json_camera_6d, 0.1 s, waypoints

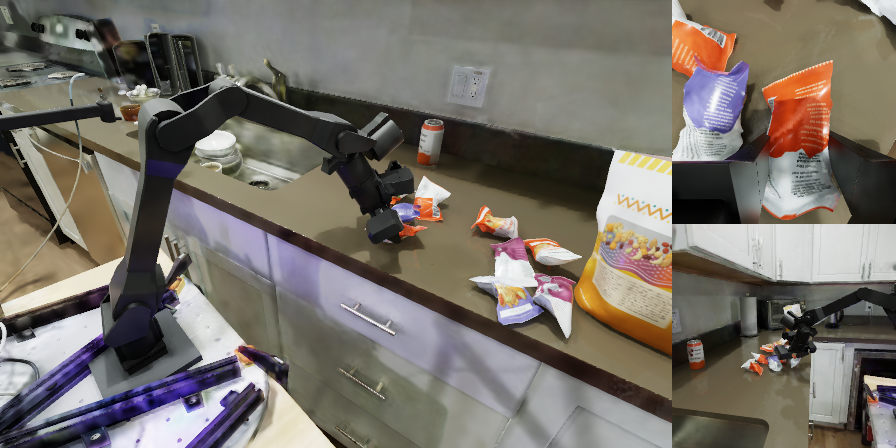R 116 15 715, 53 69 50, 6 55 -83, 39. Camera 442, 1 -83 -56
{"arm": {"position": [0.116, 0.015, 0.715], "rotation": [0.849, -0.470, -0.244, 0.064, 0.549, -0.834], "gripper": 0.039}}

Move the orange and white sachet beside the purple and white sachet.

{"arm": {"position": [0.116, 0.015, 0.715], "rotation": [0.856, -0.461, -0.234, 0.069, 0.550, -0.832], "gripper": 0.061}}
